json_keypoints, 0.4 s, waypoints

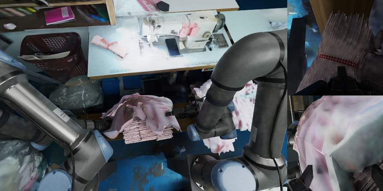R 282 -144 21, -5 89 -46, 1 -46 -89, 88. L 253 150 -89, 10 -71 -70, 99 2 11, 0. Camera 95 22 792, 38 -4 -92, -4 -100 3
{"right": {"points": [287.4, -250.3, 76.9, 281.2, -119.2, 69.0, 282.7, -169.0, -26.3]}, "left": {"points": [241.4, 235.6, -5.2, 262.7, 150.6, -87.7, 242.8, 150.1, -90.0]}}

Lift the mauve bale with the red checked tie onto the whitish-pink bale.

{"left": {"points": [241.2, 235.7, -5.3, 262.6, 150.7, -87.9, 242.4, 150.3, -90.2]}}
